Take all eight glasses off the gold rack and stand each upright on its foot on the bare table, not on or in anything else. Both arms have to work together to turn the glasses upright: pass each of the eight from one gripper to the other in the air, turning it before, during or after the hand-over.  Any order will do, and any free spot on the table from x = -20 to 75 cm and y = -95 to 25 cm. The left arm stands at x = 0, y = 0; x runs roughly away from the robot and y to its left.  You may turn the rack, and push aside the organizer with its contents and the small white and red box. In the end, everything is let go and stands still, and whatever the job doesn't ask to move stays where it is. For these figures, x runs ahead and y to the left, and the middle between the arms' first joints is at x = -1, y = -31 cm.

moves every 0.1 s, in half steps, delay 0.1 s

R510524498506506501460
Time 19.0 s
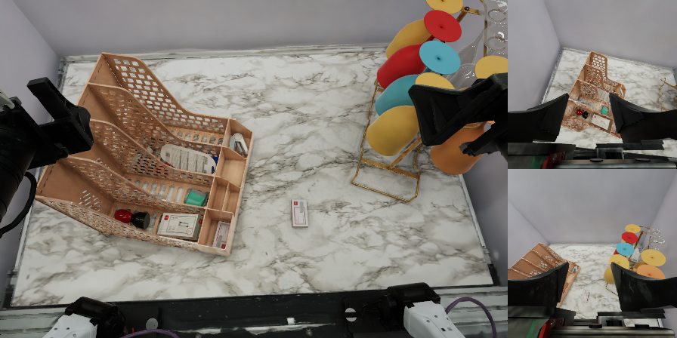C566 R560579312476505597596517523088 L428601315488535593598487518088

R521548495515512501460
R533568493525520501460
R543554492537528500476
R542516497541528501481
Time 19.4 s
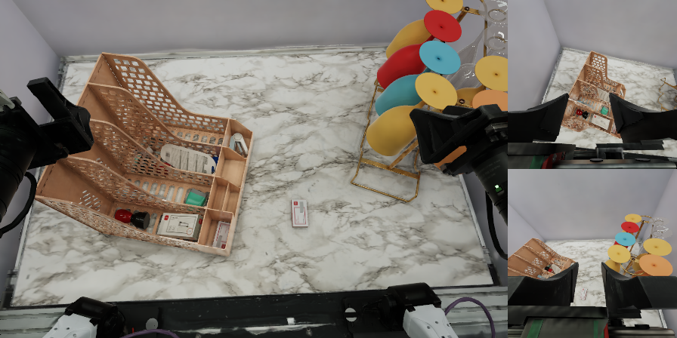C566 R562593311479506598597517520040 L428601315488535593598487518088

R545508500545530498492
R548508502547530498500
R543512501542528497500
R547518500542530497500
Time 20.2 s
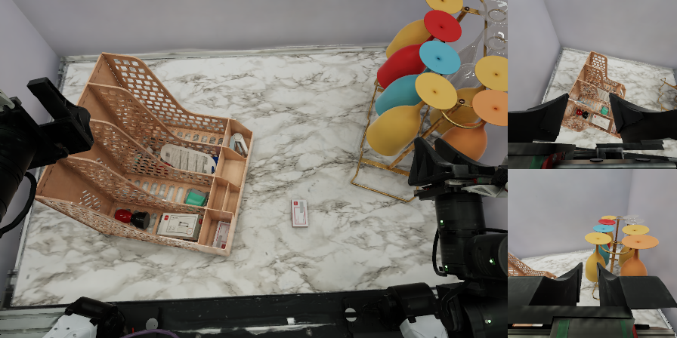C566 R572615312502480598599512500027 L428601315488535593598487518088

R552516496544530494500
R551512499539528493500
R545492500536526494500
R535486500534522495500
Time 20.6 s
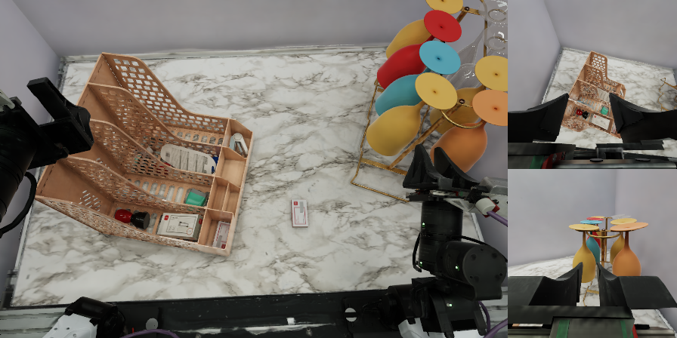C566 R578626314513469594599510490027 L428601315488535593598487518088

R529490502526518496500
R526488505518514496500
R522480505512512497500
R518478508510510498500
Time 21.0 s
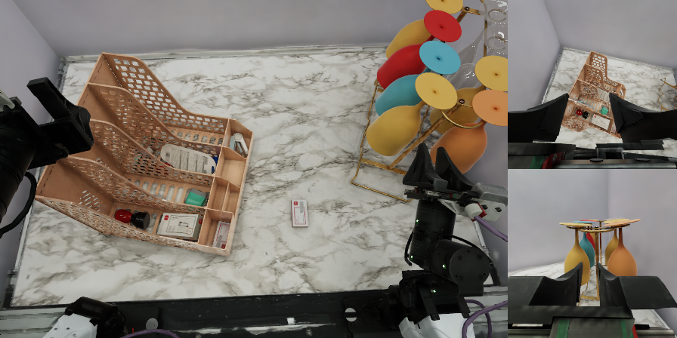C566 R582629316519463591598509484027 L428601315488535593598487518088

R512484510503508497500
R515488511503508497500
R514486509502508498500
R517484511502508498500
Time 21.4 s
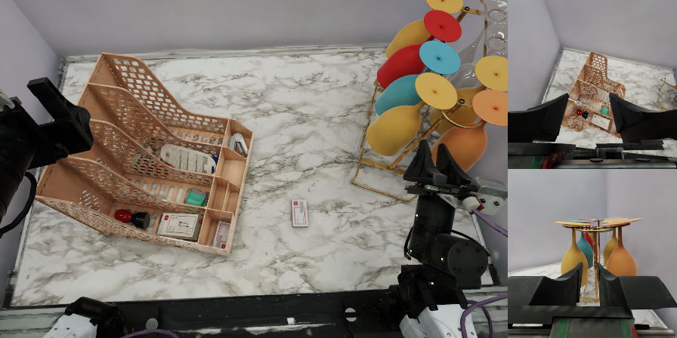C566 R583630319520464591598508482027 L428601315488535593598487518088

R512482506504506499500
R511474502508506498500
R508468498510504498500
R507468496510504498500
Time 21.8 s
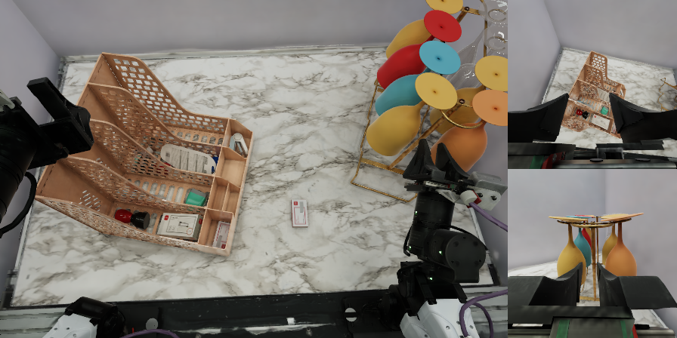C566 R583632320521466592598508480027 L428601315488535593598487518088

R507470496508504498500
R505470497508504498500
R505472497508504498500
R503472497508504500500
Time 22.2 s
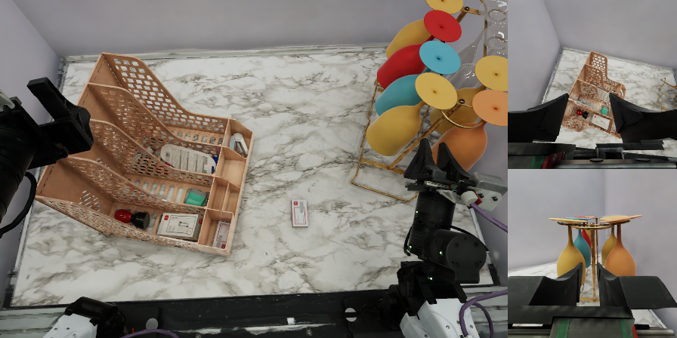C566 R584631320522465591598507480027 L428601315488535593598487518088

R504478499506502501500
R502488500
hold
R498504502
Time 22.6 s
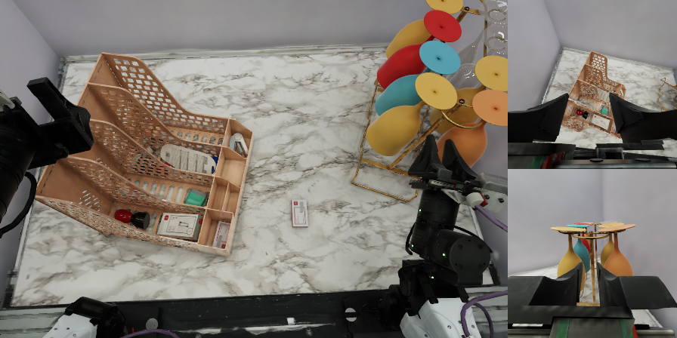C566 R584628319523462589597508478027 L428601315488535593598487518088

R498504502
R498504502
R498504500
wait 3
R503502514496500501500
R508500529492502500500
R511498541488504501500
R514494544490504500500
R513490538494504499500
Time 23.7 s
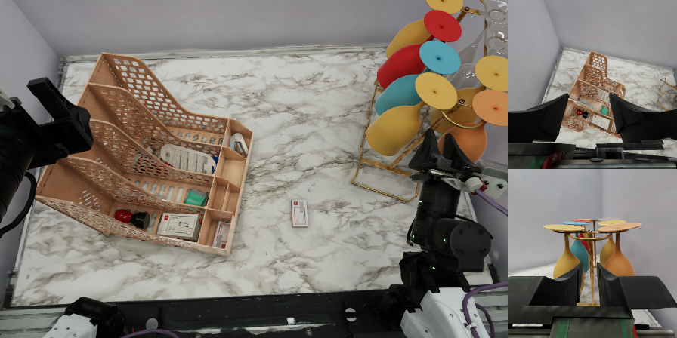C566 R586629324525467591597507476027 L428601315488535593598487518088

R513488532496504501500
R510486526
R505484513502502500500
R507484511
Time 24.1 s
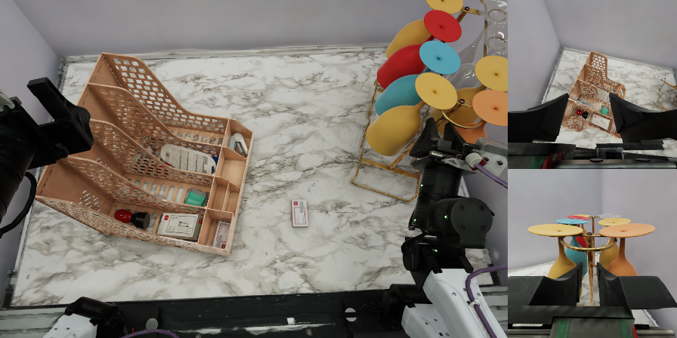C566 R587629330526473592596505474027 L428601315488535593598487518088

R506484509502502500500
R507484513
R506486517500502500500
R506492517
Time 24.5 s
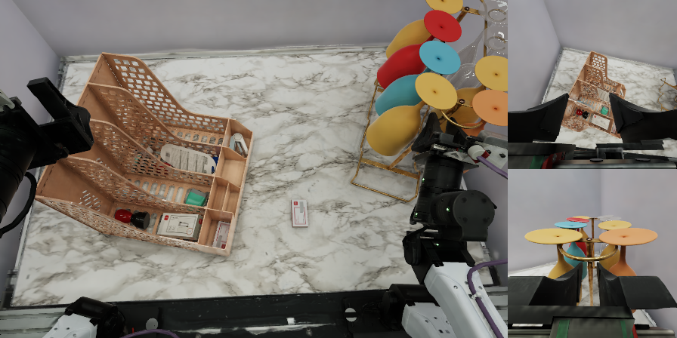C566 R588627332527473592596505473027 L428601315488535593598487518088

R505494511
R503494503
R503494497
R503492495
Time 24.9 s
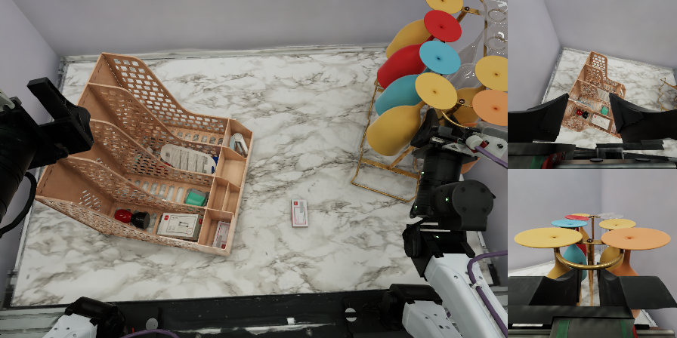C566 R588628334527475593596505473027 L428601315488535593598487518088

R501492496
R501492496
R502492498
R500494498
hold
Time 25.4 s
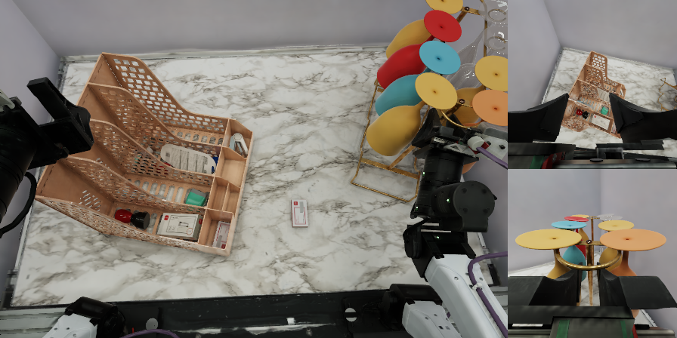C566 R589628334528475593596505472027 L428601315488535593598487518088

hold
hold
R500498500500500500473
R500498500500500500473
R500498500500500500484
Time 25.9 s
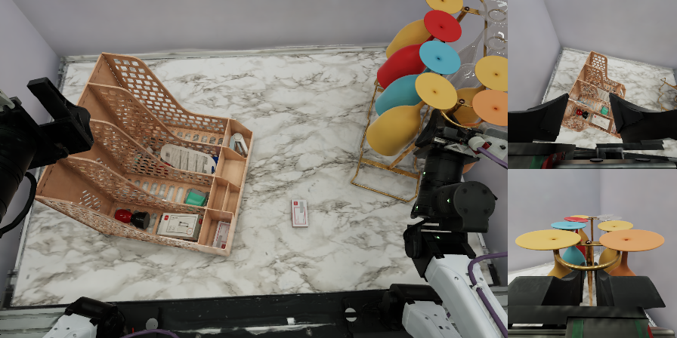C566 R589628334528474593596505472014 L428601315488535593598487518088

R500498500500500500491
R500500500500500500491
R500500500500500500491
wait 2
R508500490500496500491
R518500482500492500491
R530500469500486500491
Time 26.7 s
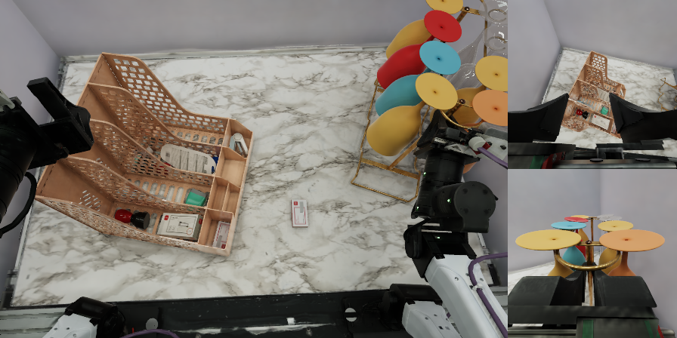C566 R589628334527475593596505473010 L428601315488535593598487518088

R533500462500482500491
R532500460502478500491
R524500462504476499491
R509500475504478499491
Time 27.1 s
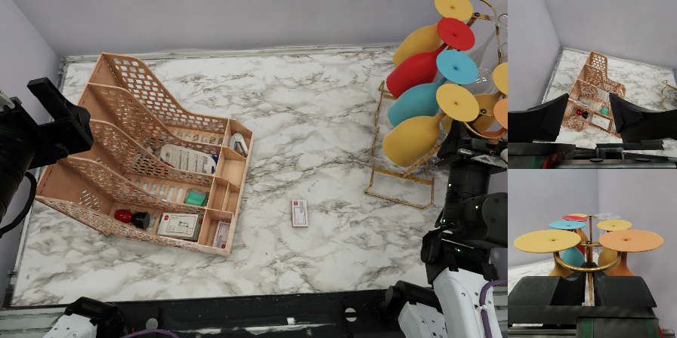C566 R597628328523477594597505477010 L428601315488535593598487518088

R502500479506478501491
R498500482506480501491
R500500482506480501491
R497500484506482501491
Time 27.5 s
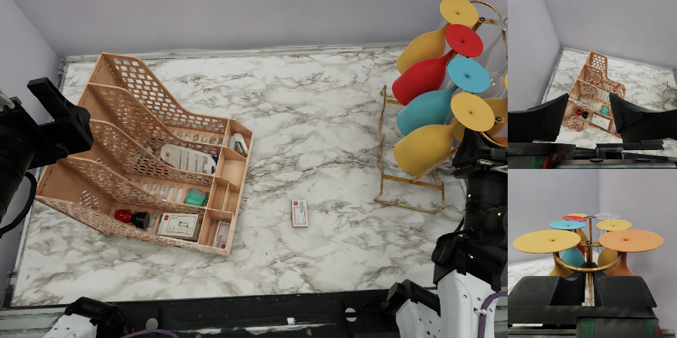C566 R602628324518477596598505483010 L428601315488535593598487518088

R493498487506484501491
R492496490506484501491
R495498489506486501491
R497498488506486501491
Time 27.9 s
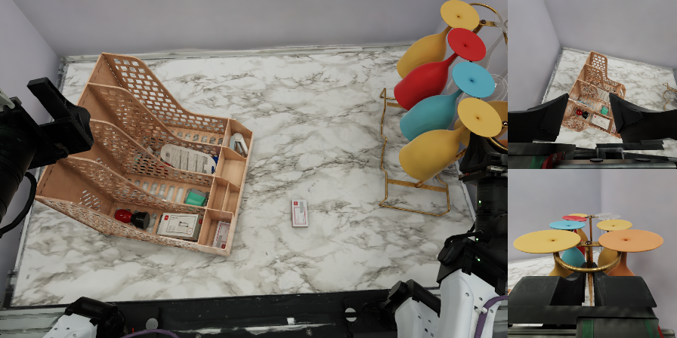C566 R604628323514477596599506487010 L428601315488535593598487518088

R495496489508486500491
R492496492508488500491
R488496494506492501491
R487498495506494501491
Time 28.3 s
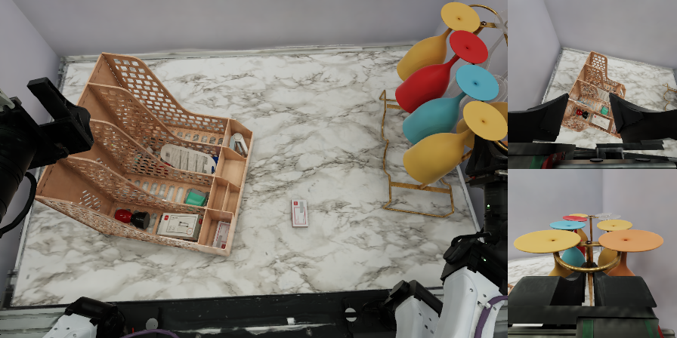C566 R605628321511477597599506490010 L428601315488535593598487518088

R487498497506494501491
R487498495506494501491
R487498497506494501491
R489498496504496501491
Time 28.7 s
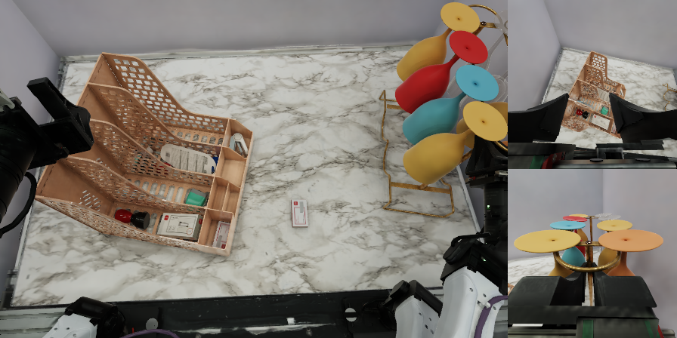C566 R605628321510476596599505491010 L428601315488535593598487518088

R491498498
R493498497
R496498499
hold
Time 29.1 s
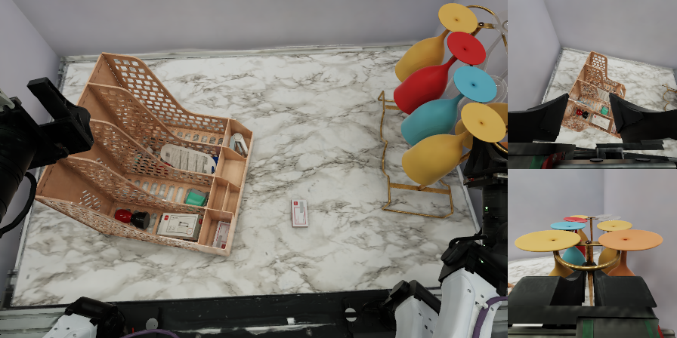C566 R604627321510474596599506492010 L428601315488535593598487518088

hold
hold
R500498500500498502517
R500498500500500502517
R500498500500500500516
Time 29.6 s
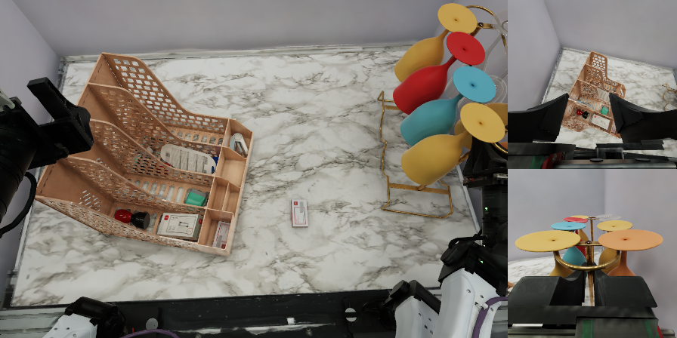C566 R603627321508473596600506493018 L428601315488535593598487518088

R507512503
R512520506492504502500
R513522505492504502500
R512522506493504504500
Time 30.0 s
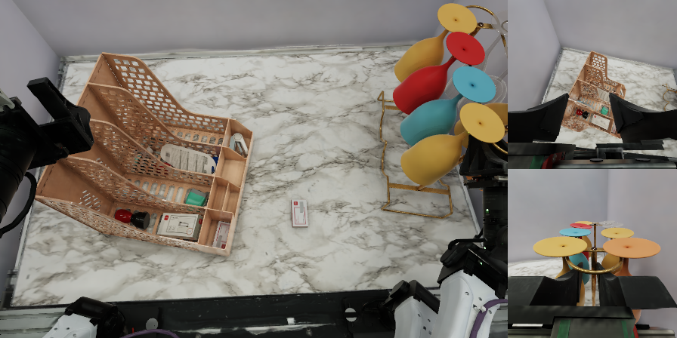C566 R602624320506470595600505495026 L428601315488535593598487518088

R509520484497510497500
R503514460504514491500
R500514434511522485500
R496516419516528482500
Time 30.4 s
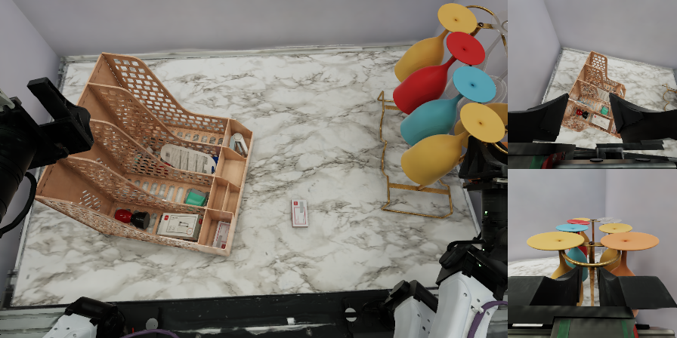C566 R603626318509471595600504491026 L428601315488535593598487518088

R481504435509530496500
R469492454503534512500
R461488482495536532500
R469496499487542542500
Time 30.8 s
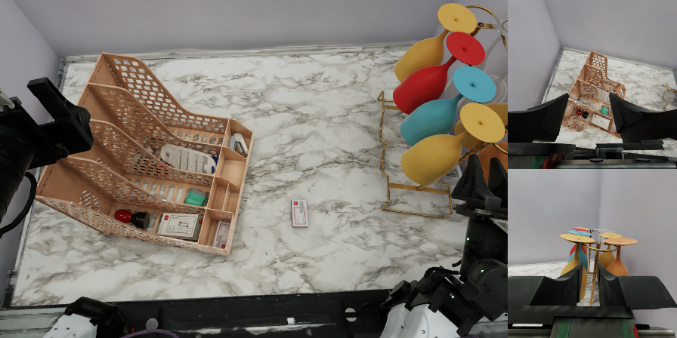C566 R594621307515458590598497483026 L428601315488535593598487518088

R507514503478548538500
R533528503474562532500
R537518500479564525500
R532504497485560518500
